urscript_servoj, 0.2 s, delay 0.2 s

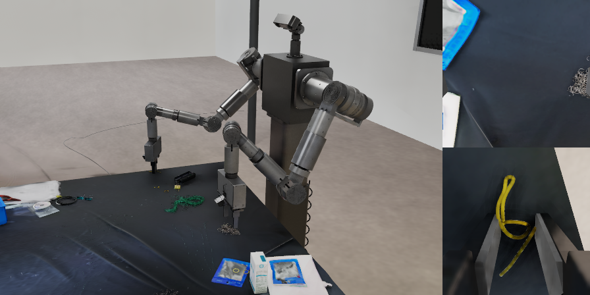R joints 142 -95 -70 -56 -19 105 13, 567 -341 12, 0 0 -100, -45 -89 0, 20. L joints -117 -86 106 -111 -12 134 -22, 458 429 121, 2 3 -100, 1 -100 -3, 80. Camera 946 1677 872, -32 -88 -34, -94 34 0
servoj([2.4745, -1.6495, -1.2248, -0.9801, -0.3266, 1.8263, 0.2182]) # right
rq_move(190) # right
servoj([-2.0349, -1.5032, 1.8500, -1.9345, -0.2146, 2.3440, -0.3828]) # left
rq_move(0) # left

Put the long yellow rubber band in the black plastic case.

servoj([2.4940, -1.6544, -1.2443, -1.0444, -0.3266, 1.9120, 0.1684]) # right
rq_move(207) # right
servoj([-2.0404, -1.5016, 1.8479, -1.9298, -0.2170, 2.3443, -0.3811]) # left
